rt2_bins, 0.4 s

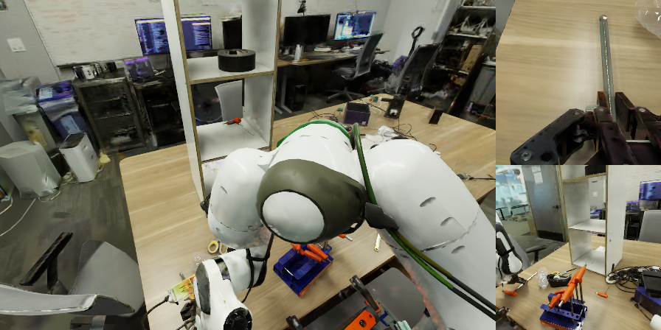R 439 357 17, 65 18 -74, 18 -98 -9, 10. Camera 28 368 832, 73 -36 -59, -44 -90 0

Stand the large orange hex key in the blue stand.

0 128 128 191 128 128 128 255
